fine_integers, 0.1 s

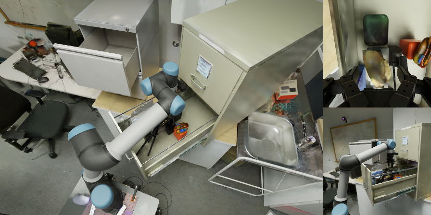R 562 -193 355, -4 1 -100, -59 -81 2, 70. Camera 20 -354 1150, 53 20 -82, 35 -94 0
56202,-19291,35469,29822,-9722,-572,6980

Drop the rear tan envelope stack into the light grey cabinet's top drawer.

56630,-18878,34000,29694,-9681,-690,6280
